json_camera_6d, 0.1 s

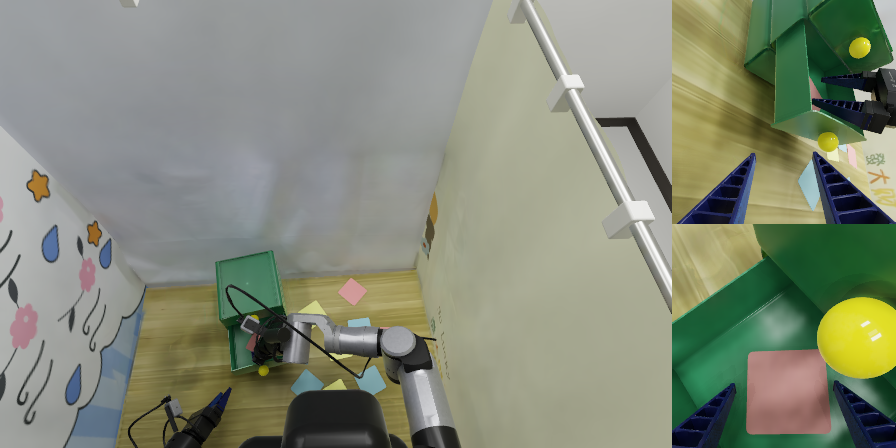R -236 359 1242, -55 23 80, 41 -77 50, 86. L -323 486 1152, 31 -52 80, 64 -51 -58, 52. Camera 1368, 0 -49 -87
{"right": {"position": [-0.236, 0.359, 1.242], "rotation": [-0.727, -0.601, -0.331, 0.407, -0.766, 0.497], "gripper": 0.086}, "left": {"position": [-0.323, 0.486, 1.152], "rotation": [-0.701, -0.692, -0.171, 0.640, -0.505, -0.579], "gripper": 0.052}}

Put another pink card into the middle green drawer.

{"right": {"position": [-0.231, 0.356, 1.231], "rotation": [-0.727, -0.601, -0.332, 0.406, -0.767, 0.497], "gripper": 0.085}, "left": {"position": [-0.323, 0.486, 1.152], "rotation": [-0.701, -0.692, -0.171, 0.639, -0.505, -0.580], "gripper": 0.052}}
